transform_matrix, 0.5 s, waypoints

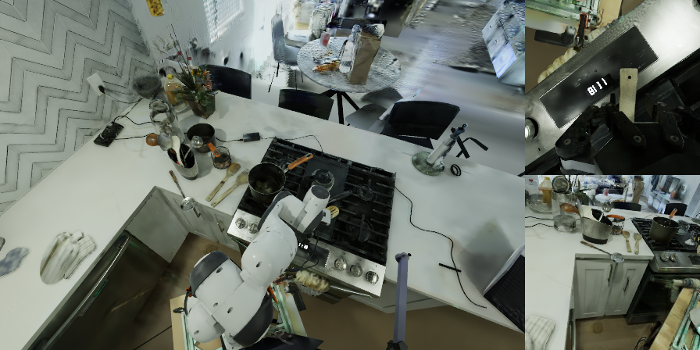R 195 -399 55, -2 10 -99, 97 22 0, 46. Camera -124 -105 1097, 54 -18 -82, -31 -95 0
matrix: -0.221 0.975 -0.024 0.195 0.970 0.222 0.102 -0.399 0.105 0.000 -0.994 0.055; gripper: 0.046

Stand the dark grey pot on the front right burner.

matrix: -0.221 0.975 -0.024 0.196 0.970 0.222 0.102 -0.399 0.105 -0.001 -0.994 0.073
